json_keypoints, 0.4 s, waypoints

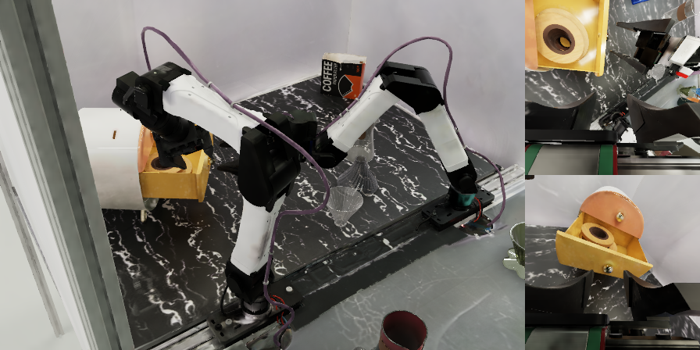R 333 185 164, 58 81 3, 73 -54 42, 61. L 246 295 255, 38 -55 -74, -45 -81 36, 60. Camera -616 690 938, 66 -43 -62, -54 -84 0
{"right": {"points": [263.1, 87.4, 160.8, 303.4, 206.6, 147.4, 362.5, 163.1, 181.3]}, "left": {"points": [200.1, 360.9, 343.8, 228.2, 262.9, 269.0, 264.2, 327.6, 240.1]}}

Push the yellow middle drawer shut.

{"right": {"points": [297.6, 128.3, 150.9, 337.4, 247.6, 135.1, 397.4, 204.2, 169.4]}, "left": {"points": [200.2, 360.9, 343.8, 228.4, 262.8, 269.1, 264.7, 328.0, 240.1]}}
